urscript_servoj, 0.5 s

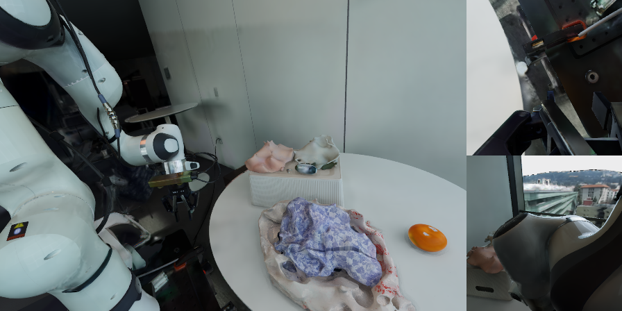R joints 5 -3 44 -156 -2 134 -14, 211 222 118, -18 -29 -94, -89 45 3, 46. Camera 193 -401 567, 36 85 -39, 87 -46 -20
servoj([0.0809, -0.0599, 0.7756, -2.7241, -0.0280, 2.3404, -0.2464])
rq_move(123)

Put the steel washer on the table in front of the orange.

servoj([0.1930, 0.2590, 0.7009, -2.7582, -0.4017, 2.5669, 0.2658])
rq_move(124)
